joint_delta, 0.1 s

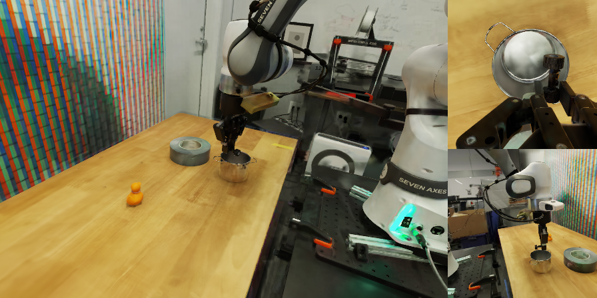R joints 27 12 -28 -145 13 155 2, 457 -26 101, 0 -1 -100, 23 97 -1, 20. Camera 200 637 435, 34 -83 -43, -90 -42 10

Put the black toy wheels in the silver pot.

R489472488477485500471480
